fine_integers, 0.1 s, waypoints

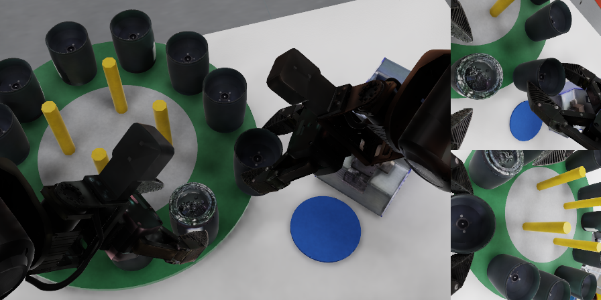R 518 -95 111, 34 54 -77, 85 -53 0, 69. L 448 11 114, 33 -55 -77, -86 -51 0, 86. Camera 122 13 838, 49 -9 -87, -17 -98 0
51753,-9549,11103,-23400,-13008,-8503,6917,44823,1118,11390,23260,-13234,8460,8631

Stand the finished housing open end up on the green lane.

53305,-7884,10848,-23716,-12655,-8590,4593,45398,-59,9970,23247,-13222,8435,8638
